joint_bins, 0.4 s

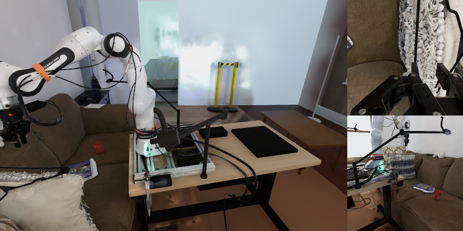R joints -21 11 43 -112 -5 121 39, 551 218 550, -1 7 -100, 25 97 6, 32. Camera 19 1034 989, -17 -90 -40, -98 19 0

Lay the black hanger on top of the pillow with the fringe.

done
